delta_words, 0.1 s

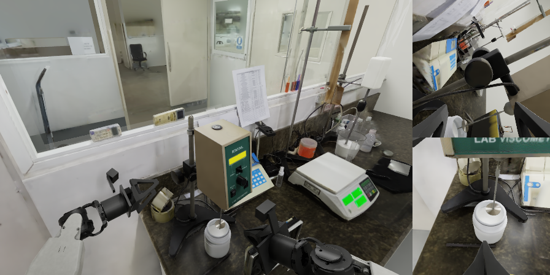R 107 472 342, -56 47 68, 78 1 63, 0. L -161 433 473, 77 -1 64, 31 -87 -39, 68. Base. Camera 690, 0 48 88, 100 0 0

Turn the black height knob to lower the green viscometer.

R right 1 tipaway 0 L right 3 down 5 away 2 tipaway 0 open 1 B500500500
